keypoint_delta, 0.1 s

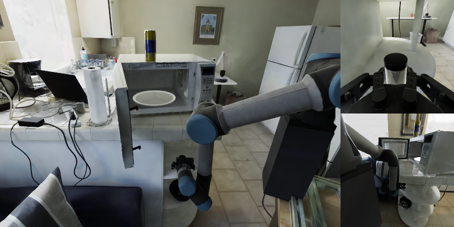R 93 709 850, -1 30 95, 100 0 1, 39. Camera 1028, 1 42 91, 100 -3 0

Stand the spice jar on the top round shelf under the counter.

R499499499460502500540502500
